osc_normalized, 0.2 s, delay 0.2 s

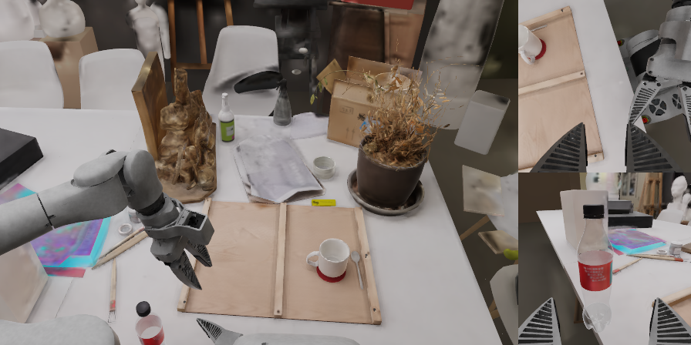R 322 223 130, 43 83 -34, 89 -46 0, 119. L 411 183 282, 6 -29 -96, -95 27 -14, 50. Camera -173 28 1082, 76 3 -65, 4 -100 0

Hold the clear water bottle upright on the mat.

[0.001, 0.000, -0.004, 0.000, 0.000, 0.000, -1.00, -0.035, 0.139, 0.046, 0.092, -0.132, -0.560, 0.15]
